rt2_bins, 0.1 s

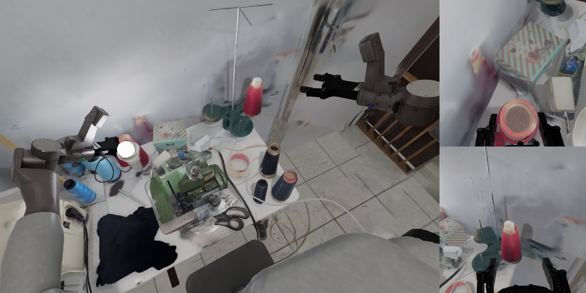R 453 -403 364, 88 30 -38, 32 -95 -1, 67. L 648 183 146, 28 -67 -68, -92 -39 0, 58. Camera 123 65 815, 47 -23 -85, -44 -90 0

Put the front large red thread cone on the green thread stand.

0 128 128 128 128 128 128 7 132 126 135 128 128 128 102
